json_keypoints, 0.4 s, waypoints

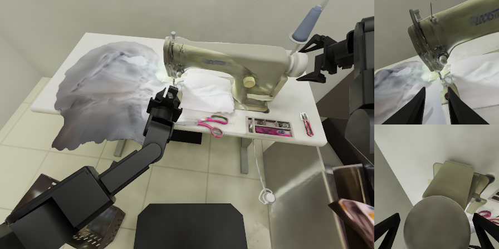R 691 -381 177, 43 40 -81, -90 13 -41, 99. L 598 81 139, 98 -13 -13, -17 -93 -34, 31. Base. Camera 220 23 580, 50 0 -87, 0 -100 0
{"right": {"points": [639.1, -429.3, 274.4, 744.0, -388.5, 202.0, 637.2, -373.3, 152.8]}, "left": {"points": [480.0, 97.2, 155.2, 593.5, 57.5, 130.6, 602.3, 105.1, 148.0]}, "base": [0.0, 0.0, 0.000]}

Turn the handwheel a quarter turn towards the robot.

{"right": {"points": [639.8, -427.0, 277.0, 745.8, -386.7, 205.4, 638.1, -371.6, 154.8]}, "left": {"points": [480.2, 97.2, 155.1, 593.6, 56.8, 130.4, 602.6, 105.8, 148.4]}, "base": [0.0, 0.0, -0.001]}
